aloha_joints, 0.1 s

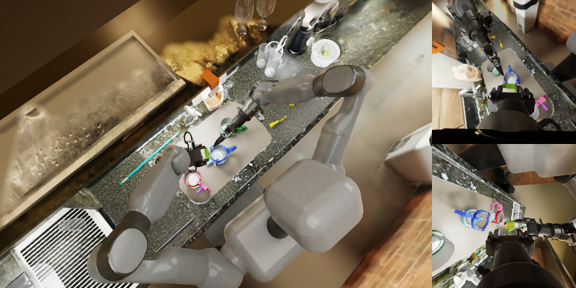R joints 75 49 -145 106 -37 31 50, 383 -65 211, -6 89 -44, -17 43 89, 56. L joints -80 -64 113 -116 -69 7 31, 377 -5 205, 4 -49 -87, -89 37 -25, 48. Camera 132 133 1272, 23 -18 -96, -62 -79 0
[-1.389, -1.110, 1.978, -2.026, -1.201, 0.115, 0.535, 0.53, 1.316, 0.860, -2.531, 1.848, -0.647, 0.549, 0.865, 0.63]

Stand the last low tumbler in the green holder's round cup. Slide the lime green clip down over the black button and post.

[-1.389, -1.110, 1.978, -2.026, -1.201, 0.115, 0.535, 0.04, 1.267, 0.868, -2.524, 1.836, -0.632, 0.548, 0.932, 0.63]
